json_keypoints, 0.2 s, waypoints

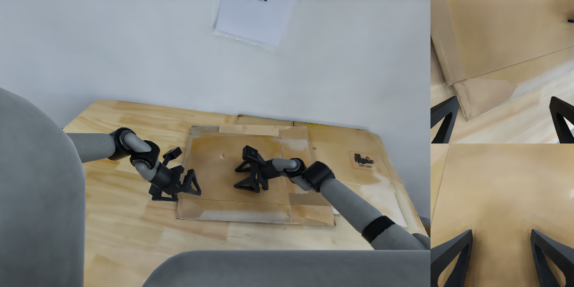R 467 -22 26, 11 81 -57, 99 -12 1, 59. L 386 140 55, -4 -56 -83, -10 -82 56, 90. Base. Camera 66 62 611, 69 -1 -72, 0 -100 1
{"right": {"points": [454.6, -119.6, 94.8, 428.0, -17.4, 25.4, 506.8, -27.1, 26.3]}, "left": {"points": [391.2, 207.3, 154.7, 380.8, 95.0, 86.2, 391.7, 185.4, 24.6]}, "base": [0.0, 0.0, 0.000]}

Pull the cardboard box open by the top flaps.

{"right": {"points": [428.8, -100.9, 109.5, 408.0, -7.4, 26.9, 486.9, -17.0, 34.8]}, "left": {"points": [378.8, 242.7, 144.3, 368.1, 118.4, 101.1, 376.4, 194.0, 21.7]}, "base": [0.0, 0.1, 0.001]}
